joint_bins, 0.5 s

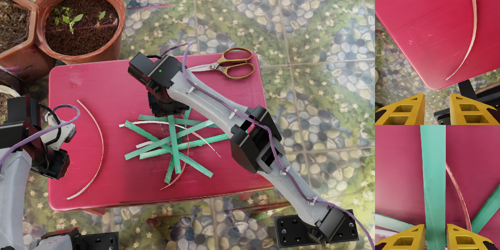R joints 45 149 139 -79 0 42, 350 44 30, 0 0 -100, 5 -100 0, 15. L joints 5 75 60 -75 0 29, 201 326 132, 0 0 -100, -42 -91 0, 18. Camera 0 27 1013, 30 -3 -95, -9 -100 0

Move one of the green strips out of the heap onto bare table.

128 120 128 128 128 128 0 128 128 128 128 128 128 50
